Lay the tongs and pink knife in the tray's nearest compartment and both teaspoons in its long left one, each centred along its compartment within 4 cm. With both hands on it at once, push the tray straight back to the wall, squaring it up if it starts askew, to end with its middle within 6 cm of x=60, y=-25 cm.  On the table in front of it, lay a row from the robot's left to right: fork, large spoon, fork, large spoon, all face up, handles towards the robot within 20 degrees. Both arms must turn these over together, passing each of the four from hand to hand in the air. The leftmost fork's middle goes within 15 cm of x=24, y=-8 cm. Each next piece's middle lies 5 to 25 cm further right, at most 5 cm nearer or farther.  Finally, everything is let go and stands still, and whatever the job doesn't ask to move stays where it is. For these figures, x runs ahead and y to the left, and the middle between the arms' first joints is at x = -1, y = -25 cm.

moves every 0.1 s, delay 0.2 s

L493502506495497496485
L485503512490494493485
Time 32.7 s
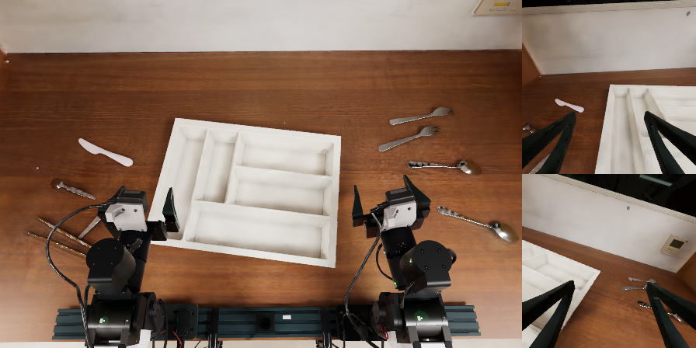C566 R559659315490509599596475513094 L441664314502520598600503497090

L473503522483489487470
L467493529481486482476
L463492534480483479484
L462493536481482478494
L462497537481479478500
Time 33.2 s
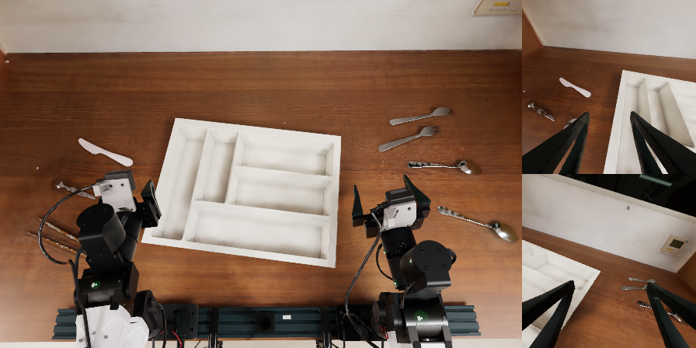C566 R559659315490509599596475513094 L430671322491550586598491515054

L460497538482477478500
L458498539482474480500
L455500539482472481500
L454503539482470483500
L452505539482468485500
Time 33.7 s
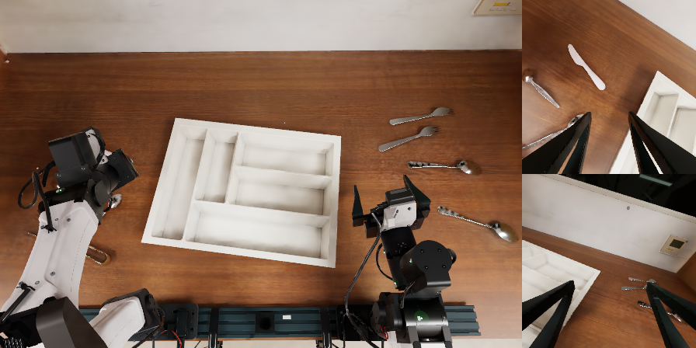C566 R559659315490509599596475513094 L416677336490583555584477549052

L451508540481466487500
L450510540481465488500
L456508534486470491500
L462506528490475495500
L475500517496483498500
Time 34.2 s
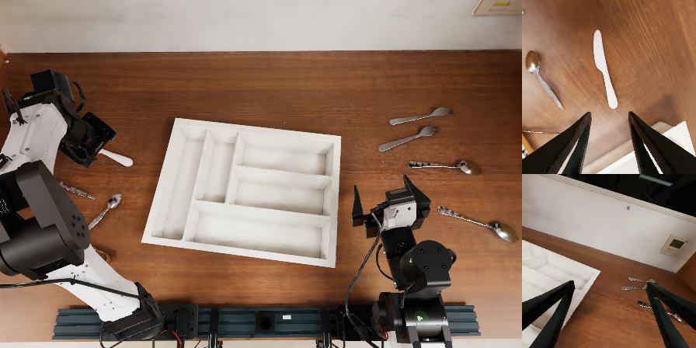C566 R559659315490509599596475513094 L401685350495598517554488583052

L484496512500490501500
L490495505501494502500
L491495504501496502500
L491497503501497502500
L491497503501497502500
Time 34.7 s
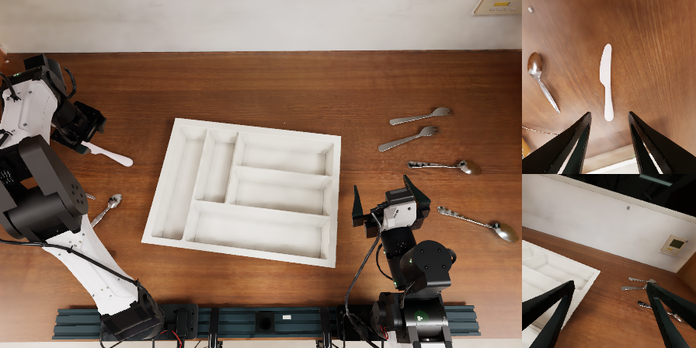C566 R559659315490509599596475513094 L397686354496599512543491590052

L493498502501498502500
L495499501
L497500501
L498500502
L499500502
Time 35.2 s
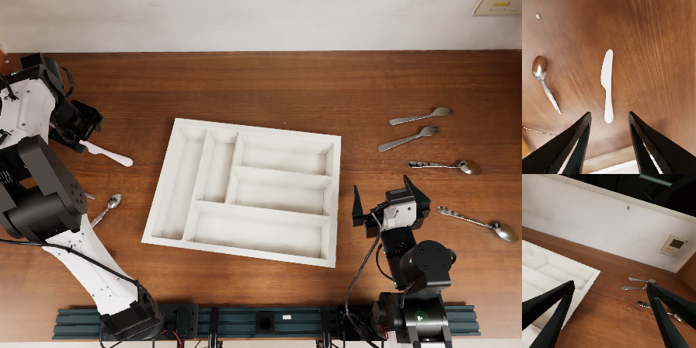C566 R559659315490509599596475513094 L395685354494599512542491591052

hold
hold
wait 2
L501510499498500499500
L502520499496500498500
L503538497492500496500
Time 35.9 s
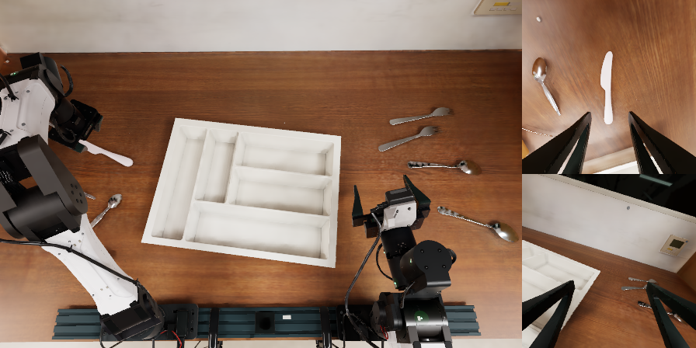C566 R559659315490509599596475513094 L395686355494599512541491591052

L504550496489500495500
L504545497491500495500
L503533499494500497500
L502519501497500498500
L502514502
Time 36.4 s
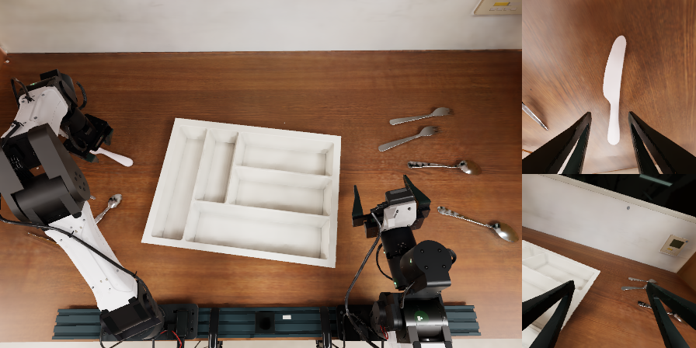C566 R559659315490509599596475513094 L396703353500600500541500591052

L502511501498500499495
L503511499498500499495
L504512498498500498484
L505513497498501498486
L506512497497501497482
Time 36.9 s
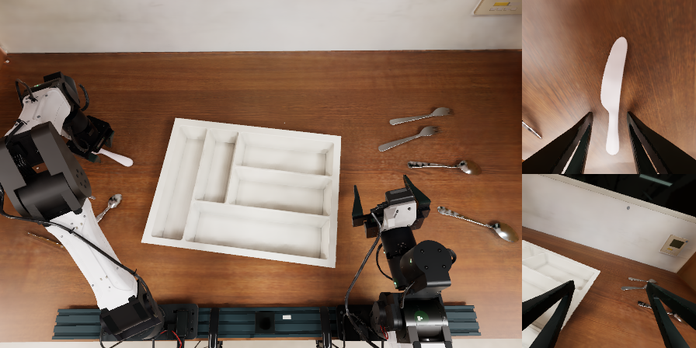C566 R559659315490509599596475513094 L394704354498600501540500591037

L507511496497501497488
L507511497498501497472
L507510497498501497477
L508509497498501497486
L508508497498501496486
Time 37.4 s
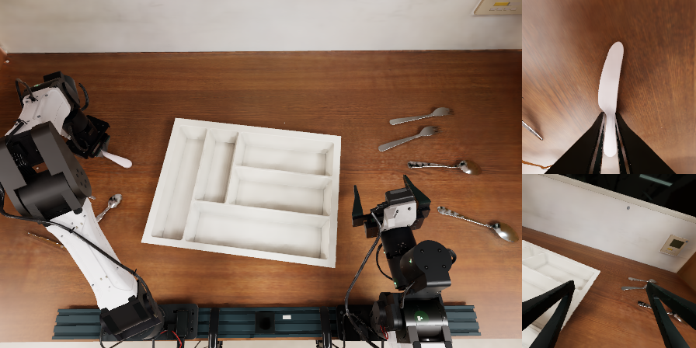C566 R559659315490509599596475513094 L394704354497600500540501592015

L508497497499501497486
L508486497500501498490
L510460497504504499490
L513433497508507501490
L532423492510523502490
L549425486512538503490
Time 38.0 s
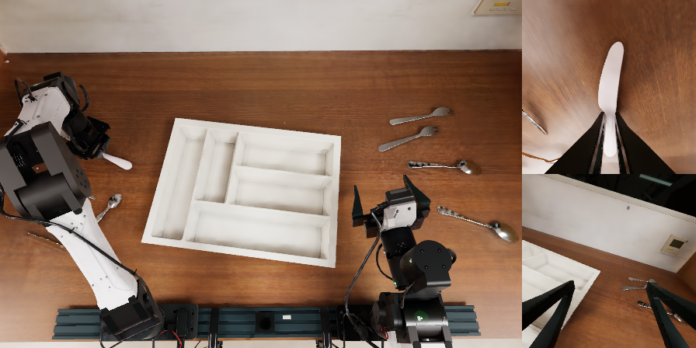C566 R559659315490509599596475513094 L395699351499600497541503591015

L570453472506554502490
L581480464499563501490
L583495461496567500490
L581496461497569500490
L580494461499569500490
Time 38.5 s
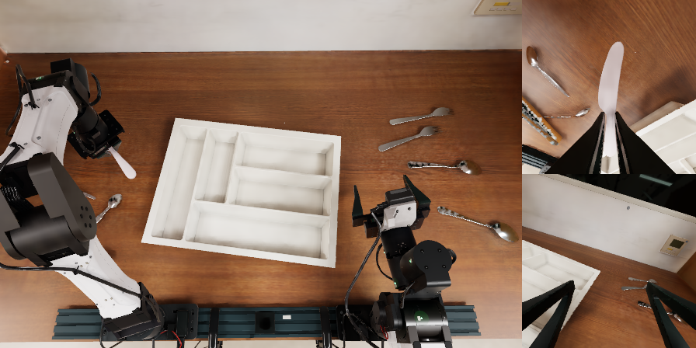C566 R559659315490509599596475513094 L421682339497600504589501546015

L579493461501569500490
L578495460500569500490
L577497458499569500490
L576499457499568500490
L574500455498567500490
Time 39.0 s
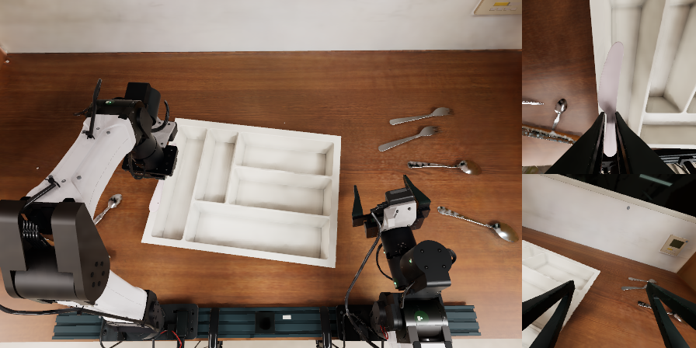C566 R559659315490509599596475513094 L449681325499600504595502469015

L573500454498566500490
L571501453498566501490
L569502453498565501490
L565503454497563501490
L550504464497551502490
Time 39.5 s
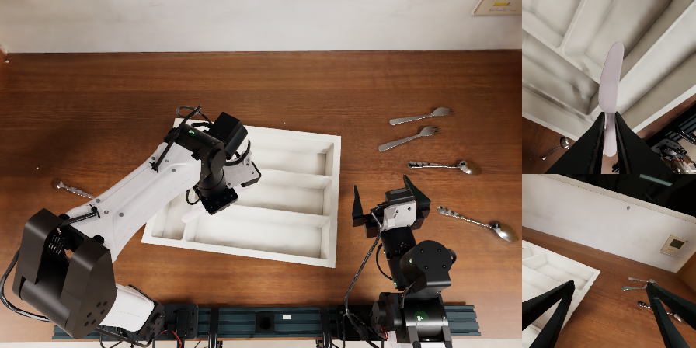C566 R559659315490509599596475513094 L481681309501600503536502407015

L538503475498540501490
L521499486499524500490
L510498491499514500490
L504498494499508500490
L503498494499506500490
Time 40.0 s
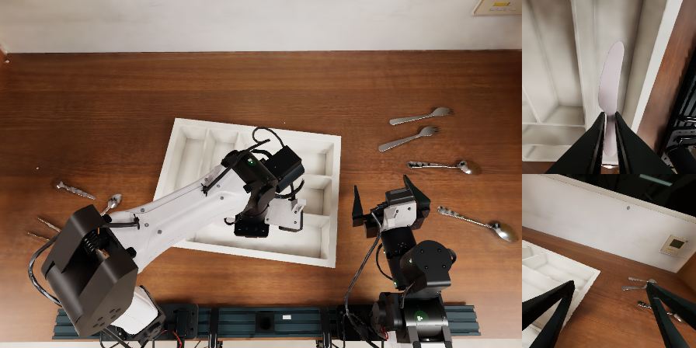C566 R559659315490509599596475513094 L495683300500600501491501400015

L503498494499505499490
L503498493498505499490
L502498495499504499490
L502498496
L502498497
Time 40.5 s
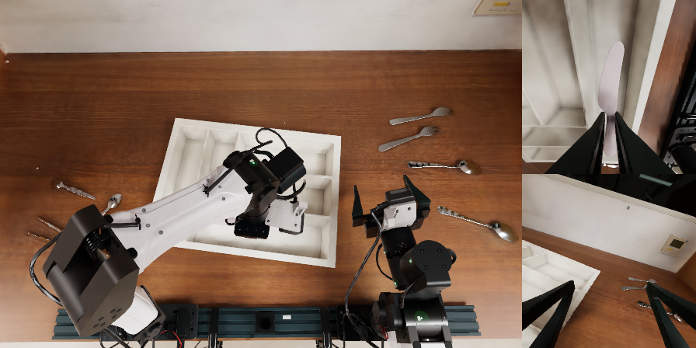C566 R559659315490509599596475513094 L495683299499600501487501401015

L502498498
L501498498
L501498499
L500498499
hold
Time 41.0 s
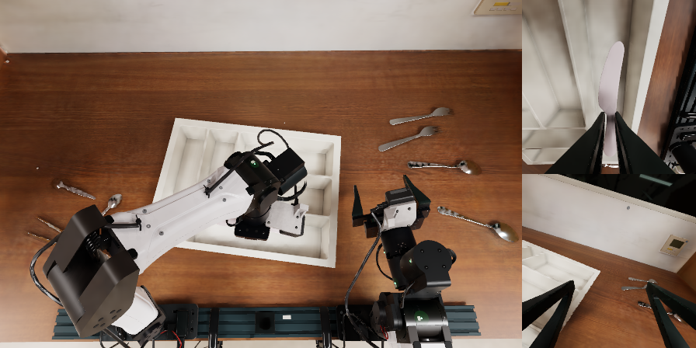C566 R559659315490509599596475513094 L496683299499600500486500401015

hold
hold
hold
hold
hold
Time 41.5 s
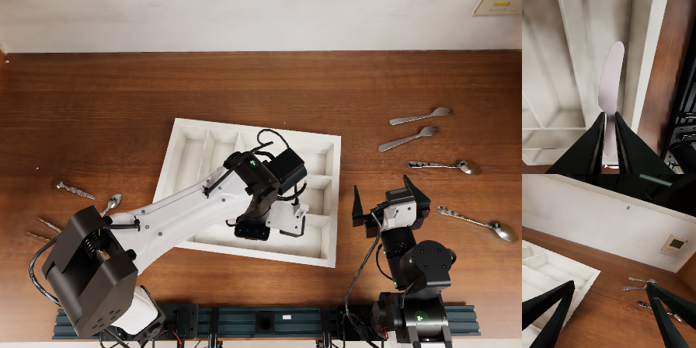C566 R559659315490509599596475513094 L496682299500600500486500401015

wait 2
L499509500
L499516499
L496534498
L494548496
L492548495497500504490
L490544494495500505490
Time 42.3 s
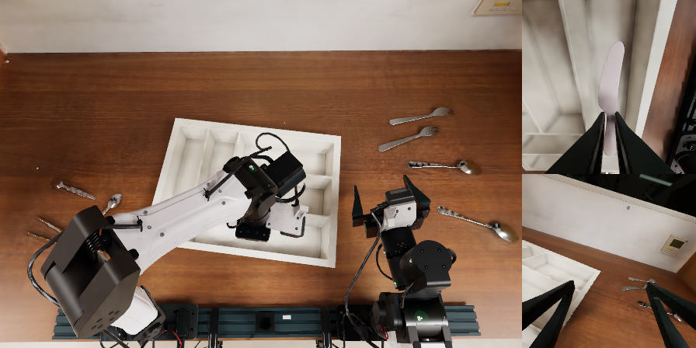C566 R559659315490509599596475513094 L497689300504600503486504401015

L492536495496500505490
L493531495497500504490
L493524495497500504516
L492519495497500504516
L493516496497500504512
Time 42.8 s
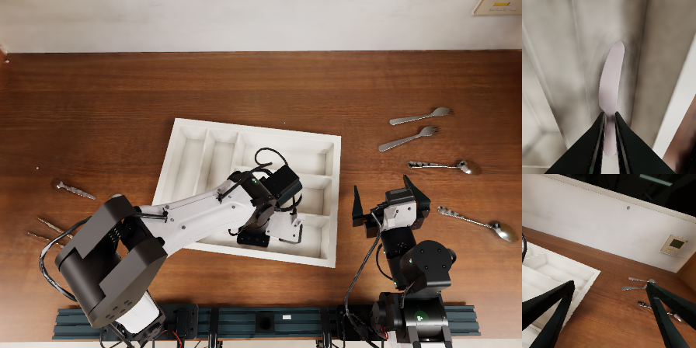C566 R559659315490509599596475513094 L497699299502600502486502401018

L493516496497500504500
L493504496497500504500
L493493496497500504500
L489468498498495502505
L491443504502491499505
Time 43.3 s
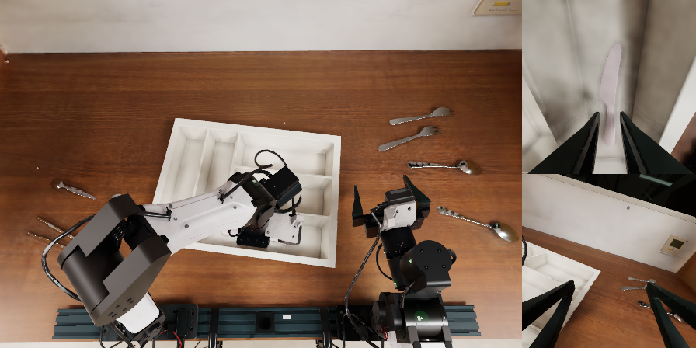C566 R559659315490509599596475513094 L494699297499600499485499401029

L470448508505472496522
L447466511507454495520
L425487510503441498519
L417497507500437499511
L418501512500436499506
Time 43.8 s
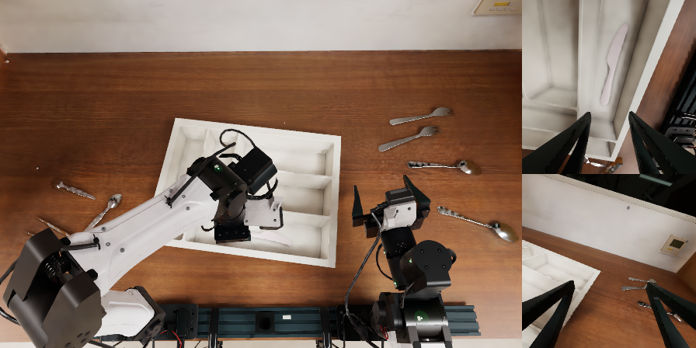C566 R559659315490509599596475513094 L478681299503600504522503402058

L419501514500437499500
L419504508499439499500
L419505501499441499500
L419506492499443498500
L420506487500444498500
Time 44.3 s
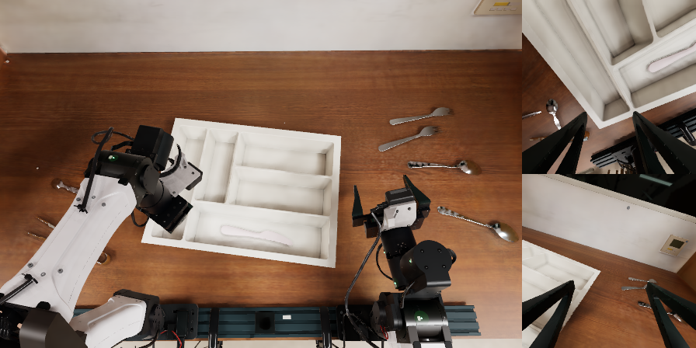C566 R559659315490509599596475513094 L440679306500600508592504461063

L422508480501443498500
L424509477502442498500
L425512476502441497500
L426514479502440497500
L425516485502440496500
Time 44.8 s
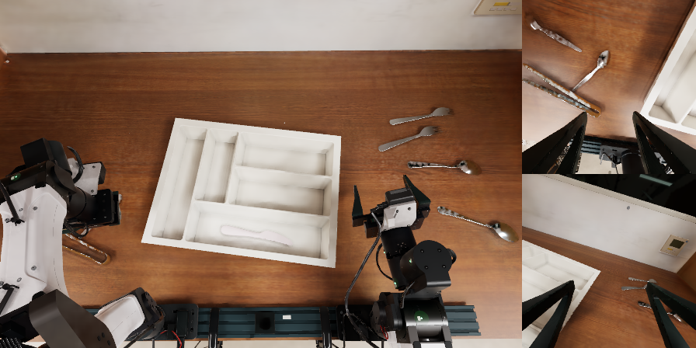C566 R559659315490509599596475513094 L405680299493599511592502540063

L422512491504439498500
L436509495504450499500
L453508496502460499500
L473506498501475499500
L483505498500485499500
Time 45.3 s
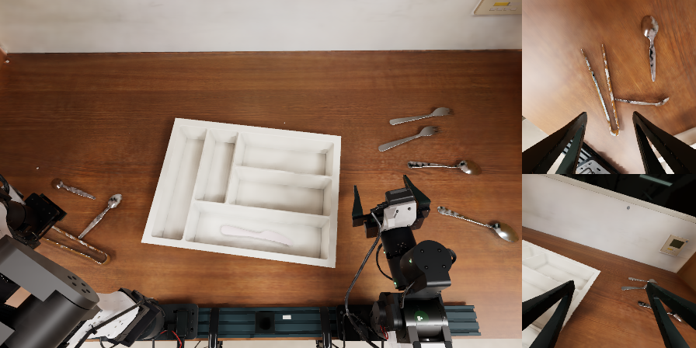C566 R559659315490509599596475513094 L382683297489599510553498585063

L490505497499491499500
L491505498499494500500
L492506498498495500500
L493506497498496500500
L494505497499496500500
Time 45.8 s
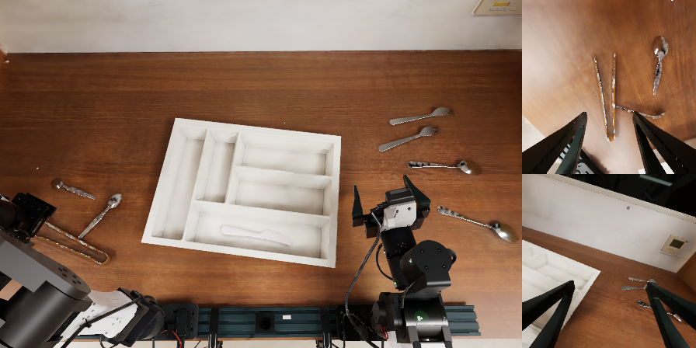C566 R559659315490509599596475513094 L379683298489599509544496590063

L495502498
L497501499
L498501499
hold
hold
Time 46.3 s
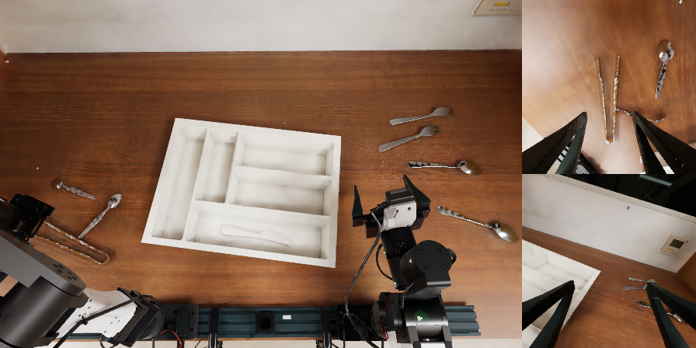C566 R559659315490509599596475513094 L378684297489599509541496591063

hold
hold
L505509498498500498500
L510519497497500496500
L519536493495499492500
L530551489493498488500
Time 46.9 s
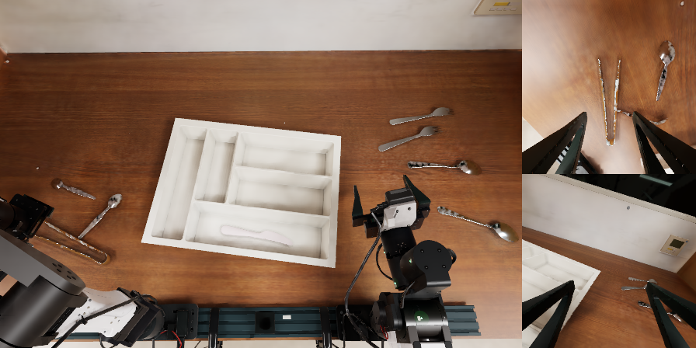C566 R559659315490509599596475513094 L377685298488599509541497591063

L530549489492499488500
L523539492494500491500
L515527497496501494500
L514524497496501494500
L514518497497501495493
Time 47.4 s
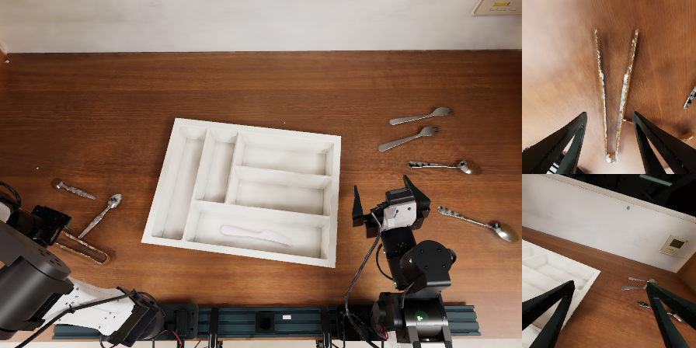C566 R559659315490509599596475513094 L382701295497600502537499593063

L514513496497501496493
L514509497498502497479
L513509497498502497482
L514508497498502496460
L514507496498502496460
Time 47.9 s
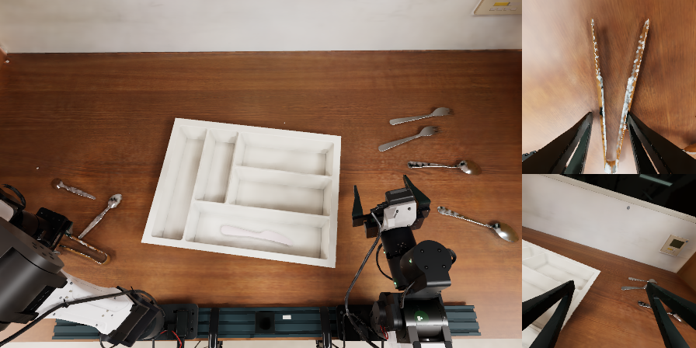C566 R559659315490509599596475513094 L382703295498600501537500593031

L514505497498502496478
L514504497498502497488
L513492497498502497488
L513481497499502497488
L513454500501505500490
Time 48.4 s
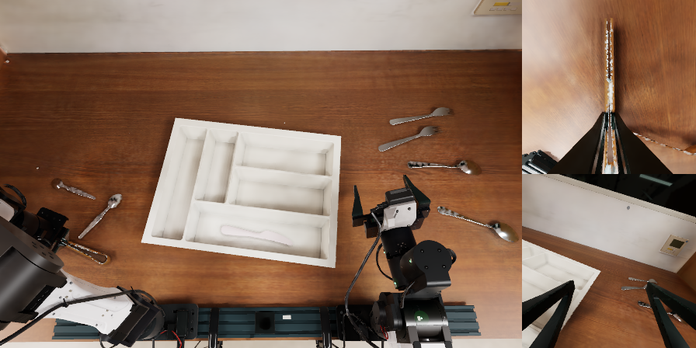C566 R559659315490509599596475513094 L382703294499600500538501593013

L509429507504508504490
L523427515507525507490
L542441518508541507490
L565467519505555503490
L573485520502561501490
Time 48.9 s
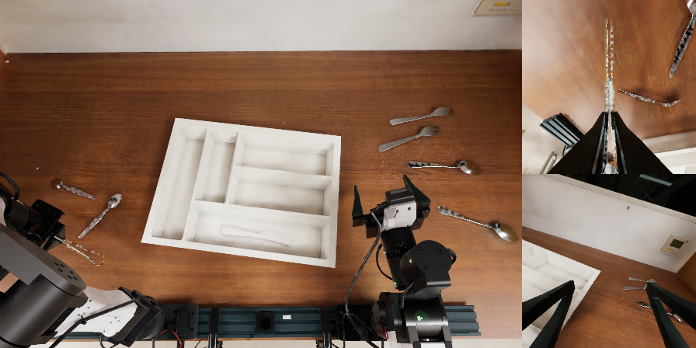C566 R559659315490509599596475513094 L393683294500600499554501584013

L581498521499565499490
L581501522499565499490
L582501517499563499490
L583500510499560499490
L584501499499558500490
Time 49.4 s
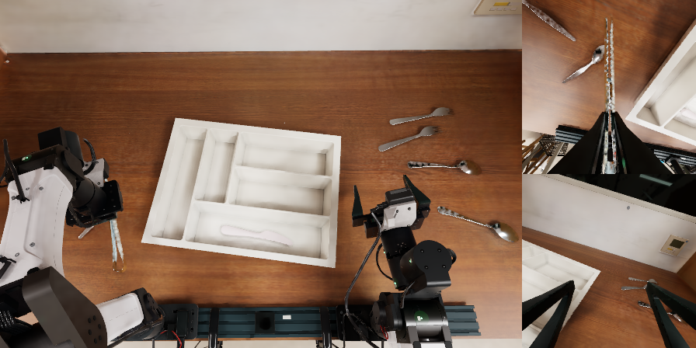C566 R559659315490510599596475513094 L426679306499600502599501514013

L584501492499557500490
L581502483499558500490
L577504478498560500490
L574505478498561501490
L575504483499562501490
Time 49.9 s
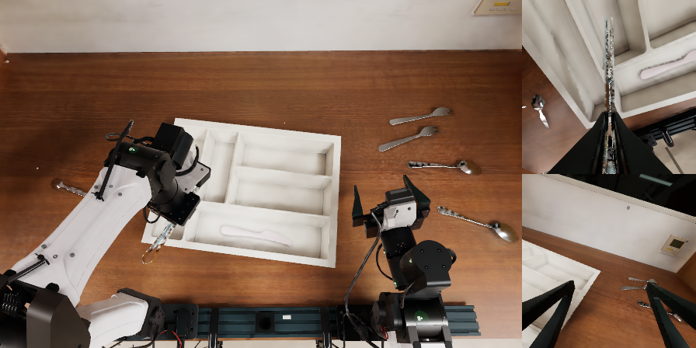C566 R559659315490510599596475513094 L462680302500600501577500436013

L577501494501562499490
L578500499501562498490
L561500501500552499490
L546499501500541499490
L525497501501526499490
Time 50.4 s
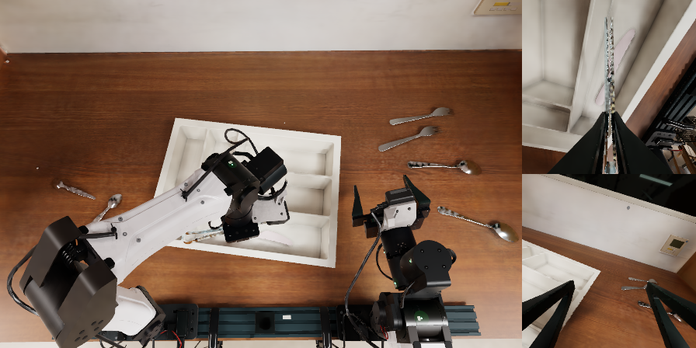C566 R559659315490510599596475513094 L494683298498600499504499400013

L512496500501515499490
L505496499500508499490
L504496499500506499490
L504497499500505499490
L504497498500504499490
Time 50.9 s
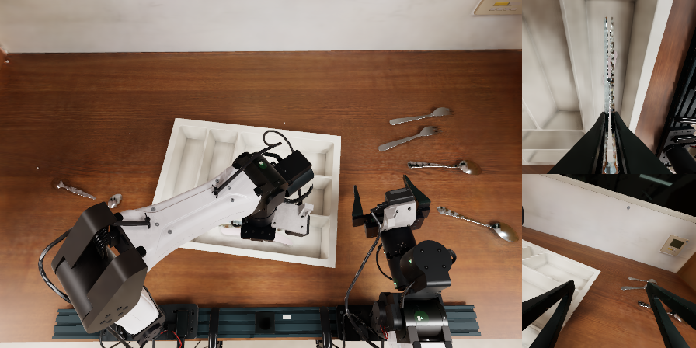C566 R559659315490510599596475513094 L498683298498600499489499401013

L504497498500503499490
L502498498
hold
hold
hold
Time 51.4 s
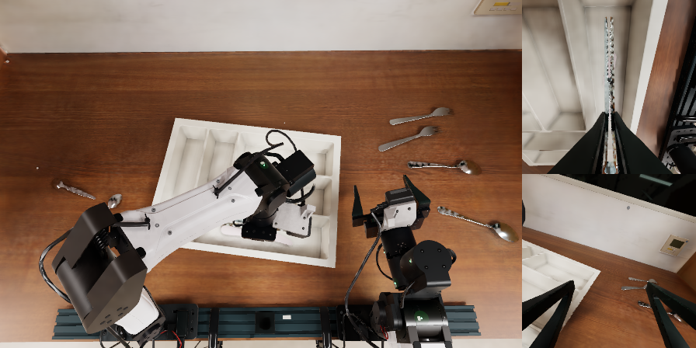C566 R559659315490510599596475513094 L499683298499600500486500401013

L501507499
L502514499
L501532498
L498548494497499502490
L493549491496499504490
L492540491496499504490
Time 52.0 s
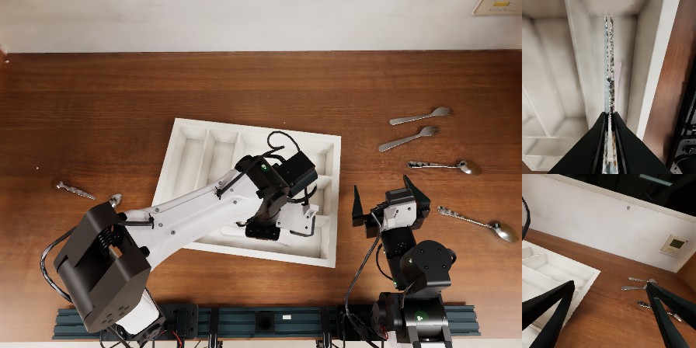C566 R559659315490510599596475513094 L502691300502600503485503401013

L493528492497499503490
L493524493497499502490
L493519493497499502528
L493514493497499502528
L493511494498499502519
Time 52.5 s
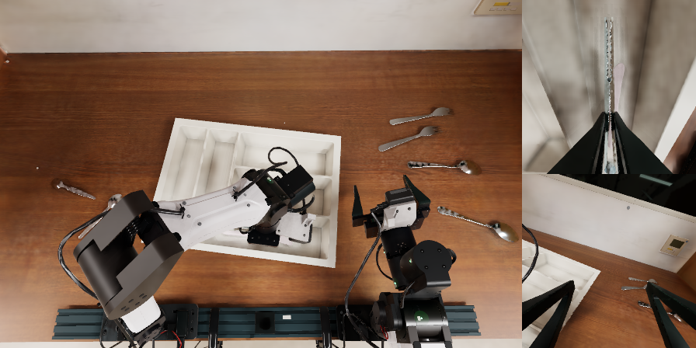C566 R559659315490510599596475513094 L502699299501600502485502401030

L493510494498499502500
L493500493498499502500
L493490493497499502500
L489467495498497501500
L489443501501495498500
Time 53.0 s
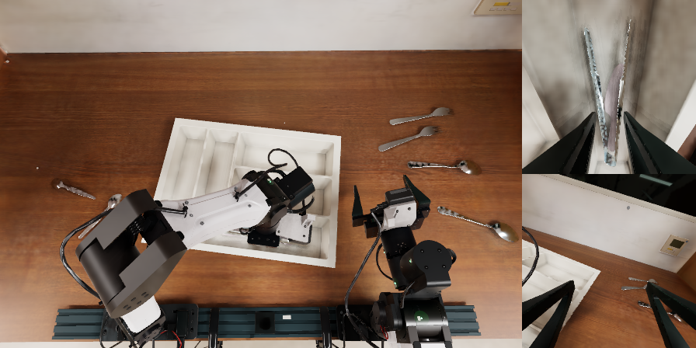C566 R559659315490510599596475513094 L500699298498600500485499401039

L470446509505487494506
L449461515507479492506
L426481512504474496505
L417493504501473499500
L418498503501474499500
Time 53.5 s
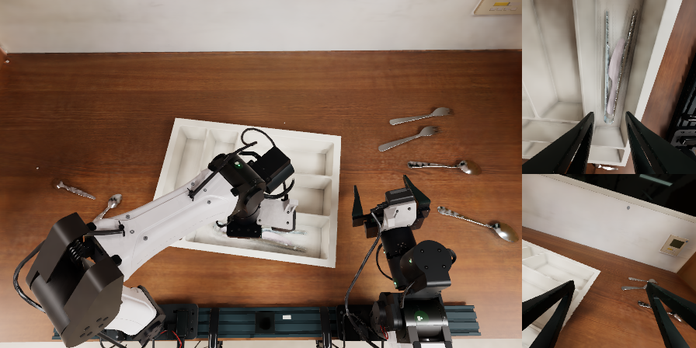C566 R559659315490510599596475513094 L485682301502600504503504400045

L419499504502475499500
L420501504502477500500
L421503503502478500500
L421506500501479501500
L421507497501480501500
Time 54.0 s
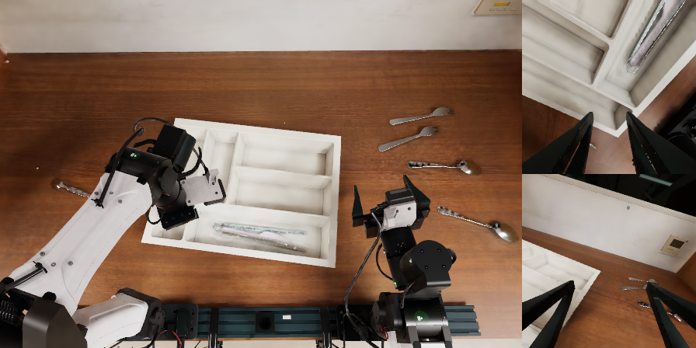C566 R559659315490510599596475513094 L447679308500600509546508411046

L423509497502480501500
L424512497502480501500
L427515498501480500500
L429516500501480500500
L445509503502485500500
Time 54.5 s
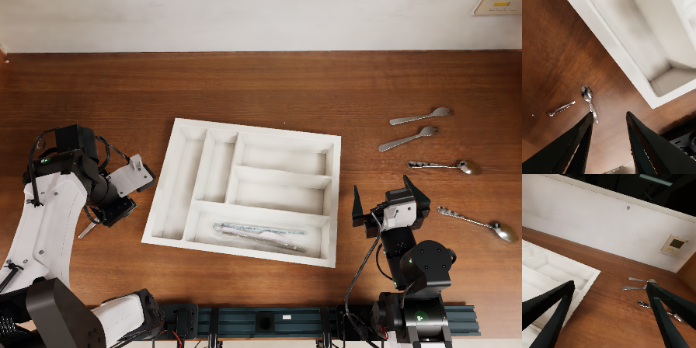C566 R559659315490510599596475513094 L413683309494599511573512433046

L460505503502489500500
L479503502502494500500
L490502502502497500500
L496501501
L497501500
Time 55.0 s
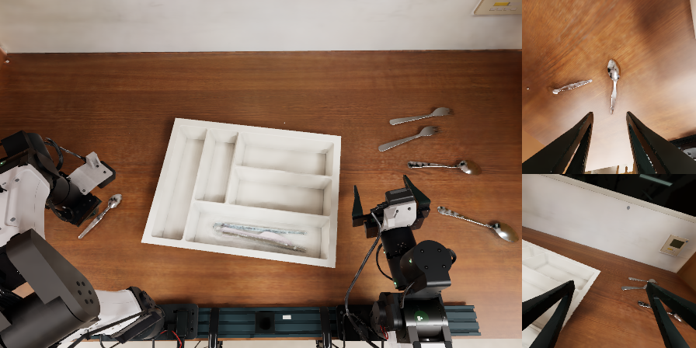C566 R559659315490510599596475513094 L401685311491599511580514441046

L497501500
L497501500
L498501500
hold
hold
hold
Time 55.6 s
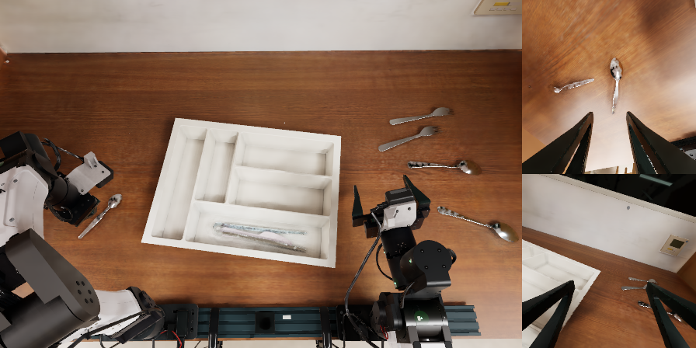C566 R559659315490510599596475513094 L400685311491599512580514442046

hold
hold
L500510498498500498500
L501520496496501497500
L503536491492503495500
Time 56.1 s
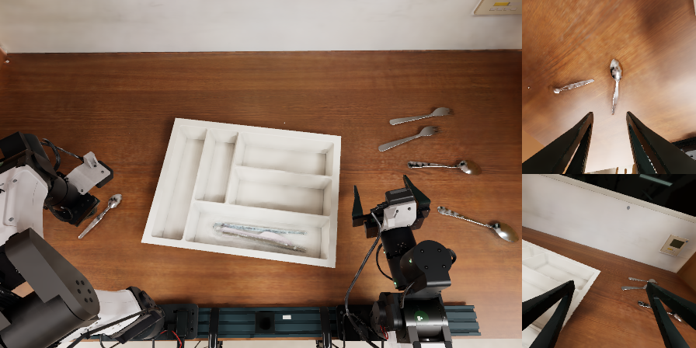C566 R559659315490510599596475513094 L399686311492599512581514443046

L507548486489505493500
L509546484489504493500
L508537487491503494500
L506525491494502496500
L505522491495501497500
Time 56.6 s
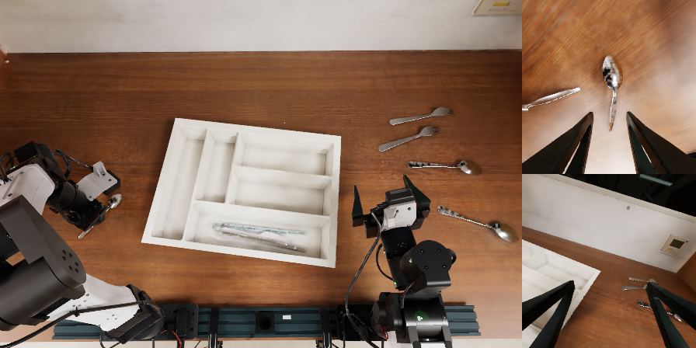C566 R559659315490510599596475513094 L399701310498600503579503439046

L506516491496501498493
L506511490497501498493
L506509491497501498478
L505510491497501499482
L505509491497500499469
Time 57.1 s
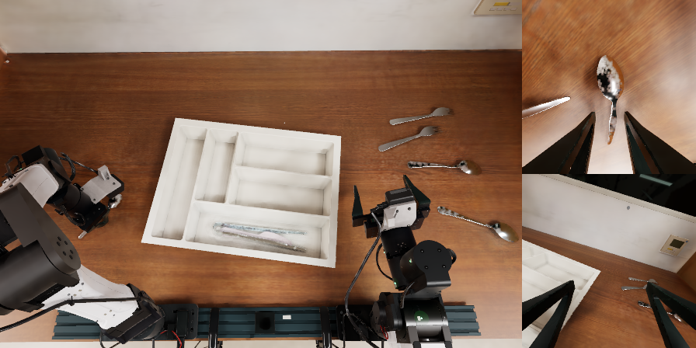C566 R559659315490510599596475513094 L400704310500600502579502439027

L505508490496500499476
L505507489496500499490
L505506489496500499490
L505496489496500499490
L505486489496500499490
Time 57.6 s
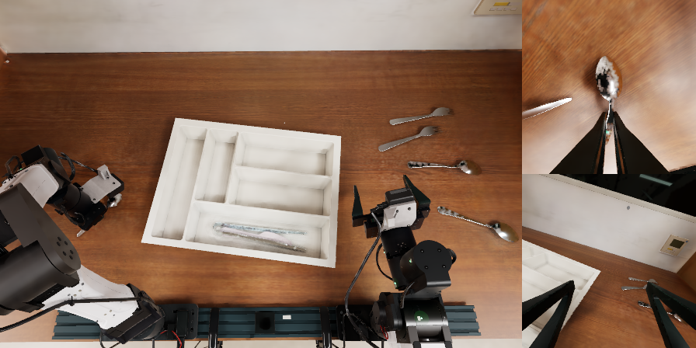C566 R559659315490510599596475513094 L400704310499600503579502439011

L505460493498500501490
L501435501503499504490
L512429517507494506490
L529438525506490506490
L553465530503483503490
